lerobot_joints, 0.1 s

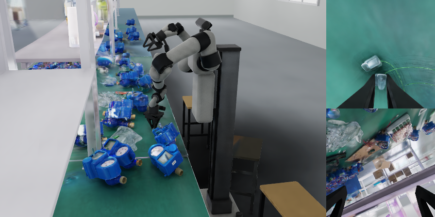R joints 47 67 127 -141 26 -39 -86, 278 -264 428, 78 0 -62, 34 84 43, 89. L joints -73 16 -109 -108 14 48 -32, 260 -6 16, -1 1 -100, -83 56 1, 15. Camera 403 1860 814, -10 -93 -34, -99 10 0
{"right_j1.pos": 47.5, "right_j2.pos": 67.3, "right_j3.pos": 126.5, "right_j4.pos": -141.3, "right_j5.pos": 26.3, "right_j6.pos": -39.4, "right_j7.pos": -85.5, "right_grip.pos": 99, "left_j1.pos": -72.6, "left_j2.pos": 16.2, "left_j3.pos": -108.6, "left_j4.pos": -108.1, "left_j5.pos": 14.3, "left_j6.pos": 47.6, "left_j7.pos": -32.2, "left_grip.pos": 16}

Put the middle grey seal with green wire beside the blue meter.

{"right_j1.pos": 47.5, "right_j2.pos": 67.3, "right_j3.pos": 126.5, "right_j4.pos": -141.3, "right_j5.pos": 26.3, "right_j6.pos": -39.4, "right_j7.pos": -85.5, "right_grip.pos": 99, "left_j1.pos": -72.4, "left_j2.pos": 16.1, "left_j3.pos": -108.6, "left_j4.pos": -107.7, "left_j5.pos": 14.2, "left_j6.pos": 47.7, "left_j7.pos": -31.9, "left_grip.pos": 0}
